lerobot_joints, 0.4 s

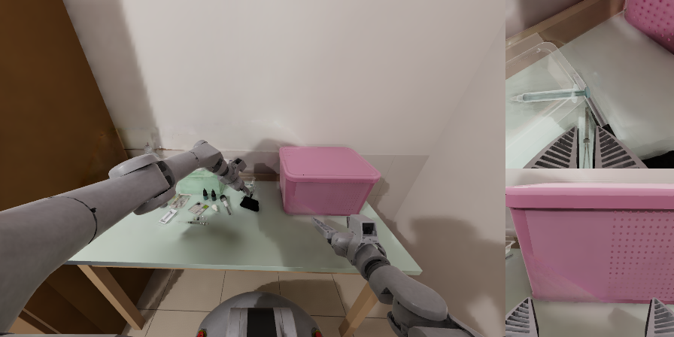R joints -114 0 5 -147 3 -34 3, 331 -256 118, 94 0 -34, 0 -100 0, 118. L joints 4 14 65 -36 -36 42 -31, 615 62 23, 42 -38 -82, -67 -74 0, 16. Base. Camera -119 25 597, 86 0 -50, 0 -100 0
{"right_j1.pos": -113.6, "right_j2.pos": -0.3, "right_j3.pos": 5.4, "right_j4.pos": -147.5, "right_j5.pos": 2.8, "right_j6.pos": -33.9, "right_j7.pos": 3.2, "right_grip.pos": 99, "left_j1.pos": 3.5, "left_j2.pos": 13.7, "left_j3.pos": 64.6, "left_j4.pos": -36.4, "left_j5.pos": -35.8, "left_j6.pos": 42.5, "left_j7.pos": -31.2, "left_grip.pos": 13, "forward.pos": 0.0, "left.pos": 0.0, "turn_left.pos": 0.0}

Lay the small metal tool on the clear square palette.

{"right_j1.pos": -113.6, "right_j2.pos": -0.3, "right_j3.pos": 5.4, "right_j4.pos": -147.5, "right_j5.pos": 2.8, "right_j6.pos": -33.9, "right_j7.pos": 3.2, "right_grip.pos": 99, "left_j1.pos": 3.8, "left_j2.pos": 13.2, "left_j3.pos": 64.4, "left_j4.pos": -35.5, "left_j5.pos": -35.3, "left_j6.pos": 42.2, "left_j7.pos": -31.5, "left_grip.pos": 13, "forward.pos": 0.0, "left.pos": 0.0, "turn_left.pos": 0.0}
